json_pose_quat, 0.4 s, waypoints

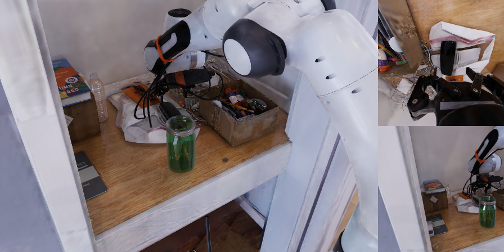R 761 -57 110, 21 -5 -98, 23 97 0, 88. Camera -81 509 756, 64 -48 -60, -60 -80 0
{"arm": {"position": [0.761, -0.057, 0.110], "rotation": [0.106, 0.113, 0.988, -0.013], "gripper": 0.088}}

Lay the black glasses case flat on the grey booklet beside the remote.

{"arm": {"position": [0.774, -0.065, 0.028], "rotation": [0.104, 0.113, 0.988, -0.012], "gripper": 0.087}}
